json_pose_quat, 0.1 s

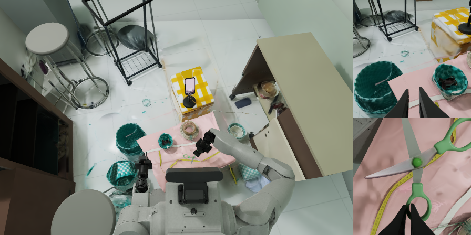R 403 -109 129, -30 27 -91, 67 74 0, 6. L 372 252 242, 93 0 -36, -1 -100 -3, 12. Camera 54 50 1511, 41 0 -91, -3 -100 -1
{"right": {"position": [0.403, -0.109, 0.129], "rotation": [0.194, -0.352, -0.913, -0.075], "gripper": 0.006}, "left": {"position": [0.372, 0.252, 0.242], "rotation": [0.010, -0.824, 0.015, -0.567], "gripper": 0.012}}

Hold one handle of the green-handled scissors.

{"right": {"position": [0.404, -0.110, 0.132], "rotation": [0.194, -0.351, -0.913, -0.075], "gripper": 0.000}, "left": {"rotation": [0.009, -0.824, 0.014, -0.566]}}
